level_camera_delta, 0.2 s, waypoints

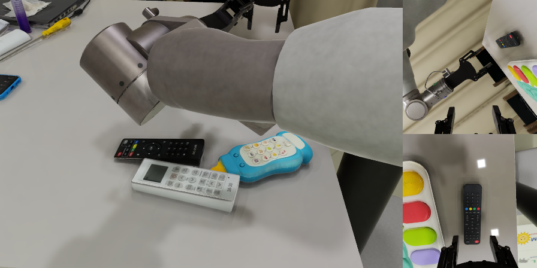R 132 310 730, -1 100 -1, 97 0 -25, 49. L 48 225 538, 42 20 89, -56 82 8, 58. Camera 417, 0 64 77, 100 -1 0

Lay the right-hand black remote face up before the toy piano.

done
